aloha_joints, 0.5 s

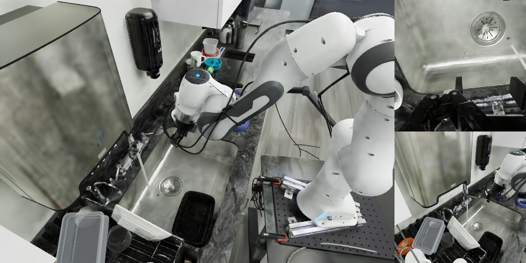R joints -2 6 -8 -131 -7 150 17, 572 -115 178, 22 -12 -97, 38 93 -3, 62. Camera 422 471 867, 9 -68 -73, -99 -14 0
[-0.035, 0.098, -0.148, -2.294, -0.126, 2.622, 0.289, 0.70]

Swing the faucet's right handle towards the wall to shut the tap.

[-0.006, 0.324, -0.207, -2.152, -0.267, 2.824, 0.559, 0.42]
